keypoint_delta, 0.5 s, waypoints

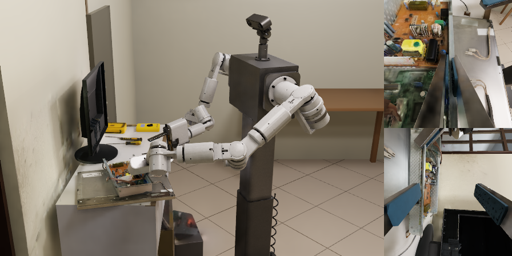R -168 736 1758, -76 10 -64, -8 -99 -7, 76. L -191 799 1642, -24 67 70, 94 -3 35, 3. Base. Camera 849, 0 34 94, 100 0 0

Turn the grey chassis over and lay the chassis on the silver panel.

R500500500500495500500504500 L501475500496499499505500501 B500500500
